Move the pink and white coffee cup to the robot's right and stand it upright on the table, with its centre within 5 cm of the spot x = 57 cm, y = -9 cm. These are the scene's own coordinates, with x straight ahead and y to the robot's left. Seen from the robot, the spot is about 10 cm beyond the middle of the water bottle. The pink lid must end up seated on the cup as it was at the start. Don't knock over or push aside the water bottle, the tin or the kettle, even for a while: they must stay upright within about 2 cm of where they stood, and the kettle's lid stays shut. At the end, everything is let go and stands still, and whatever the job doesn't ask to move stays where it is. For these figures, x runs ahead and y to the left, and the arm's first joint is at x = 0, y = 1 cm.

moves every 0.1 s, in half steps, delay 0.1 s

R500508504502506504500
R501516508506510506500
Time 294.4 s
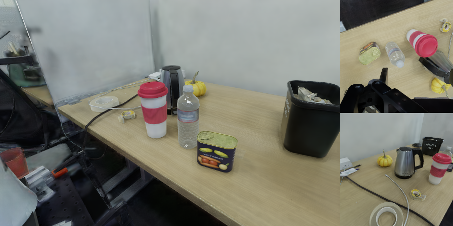C527 R488482342497596526448476582087e381426275

R501532516509522515500
R502544522514532521500
R506554529518540525500
R506560531520546528500
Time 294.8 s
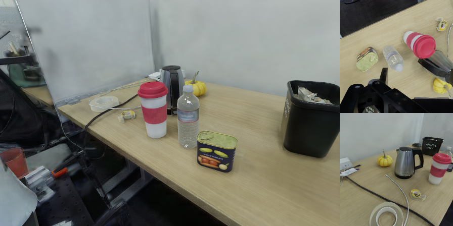C527 R487487344491595531460468586087e382425276

R506562531520548528500
R504562530520548528500
R504560530520548528500
R502560530522550530500
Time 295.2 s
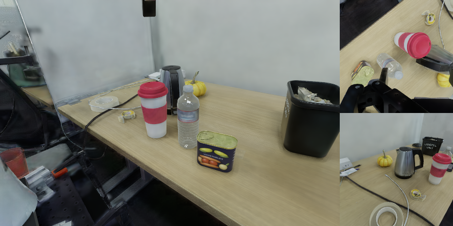C527 R487498349485589543489455589087e385423278

R502560528522550530500
R500560528520550530500
R500560528520550530500
R500560528520550530500
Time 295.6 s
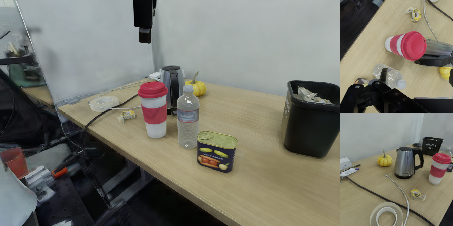C527 R487506353484583553513448585087e387422279

R500560526520550530500
R498560526520550530500
R498560524520550530500
R498560524520550530500
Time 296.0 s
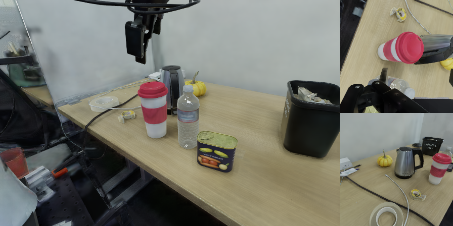C527 R486515357485575565539444573087e389421280

R496560524518550529500
R496560526518548531500
R494560530518548531500
R496562530520548532500
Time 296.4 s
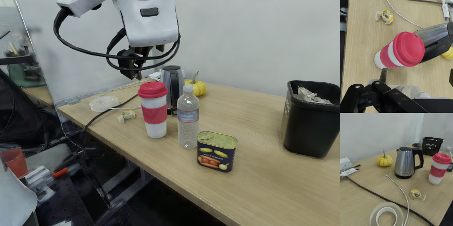C527 R485525361492565575566447553087e393420281

R496562530518548531500
R494564526518546531500
R494564524518546529500
R496566522518544527500e562486527
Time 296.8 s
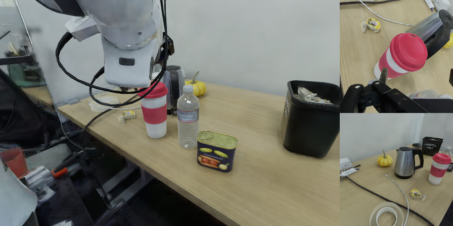C527 R484533365500558582582454533087e399419282

R496568522516544527500e567484539
R496570520514544527500
R497572518514544527500
R497572518514542527500
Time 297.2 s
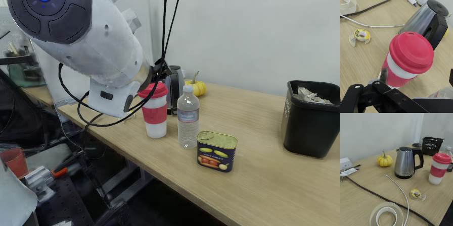C527 R482542369511550586594466508087e408417288

R497572518514542527500
R496568522516542527500
R498568522516542527500
R498566520516540525500
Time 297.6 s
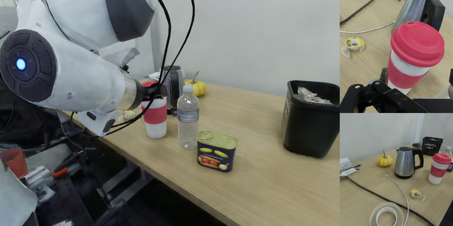C527 R480551372523546586597481484087e418416297

R501552514511530519500
R501548510509526515500
R503538510509524513500
R501532512509522511500
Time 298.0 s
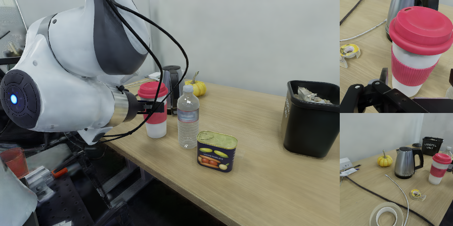C527 R480558373531544584595492469087e425417309

R497528512509518511500
R495524512507514509500
R495522512507512509500
R497520514506510506500
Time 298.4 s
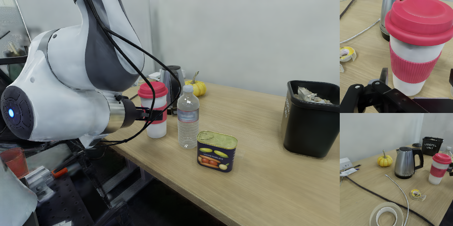C527 R480562374536544582592496462087e429418316

R495518514506508506500
R497514514506508506500
R499510510506506504500
R501504510506504502500
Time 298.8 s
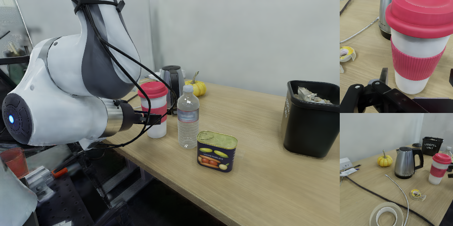C527 R479565375537544582591498459087e431419320

R503500508504504502500
R503498508
R503496510
R503496510
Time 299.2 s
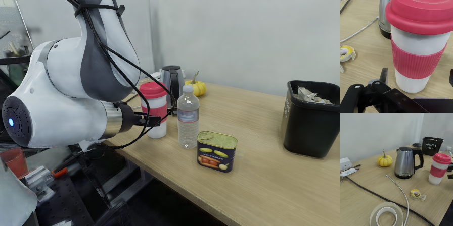C527 R479565375538544582591499458087e432420321

R501496510
R502498506
R502498504
hold
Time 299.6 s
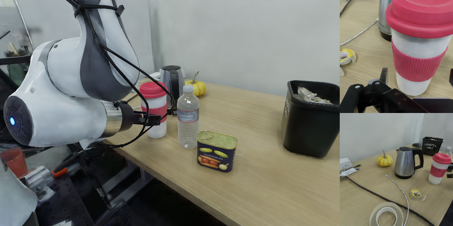C527 R479565376538543582591500458087e432420322

hold
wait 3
R507510509
R513518517
R518526529
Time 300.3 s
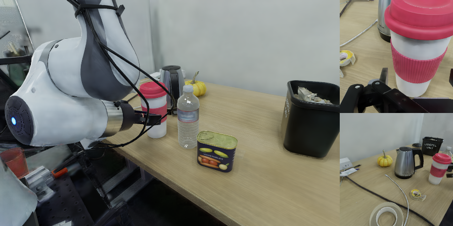C527 R480565377539542582590500457087e432420324

R517532535
R517532535
R516530531
R514524523
